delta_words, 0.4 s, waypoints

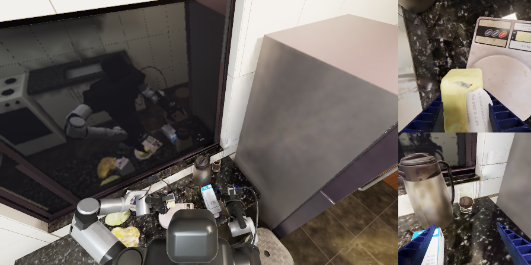R 155 1071 504, -18 25 95, 98 -1 18, 103. L -225 1166 424, 35 88 31, 27 22 -94, 62. Camera 1253, -1 74 67, 100 2 0

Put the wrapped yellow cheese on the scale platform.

L right 1 down 13 tipaway 0 close 22
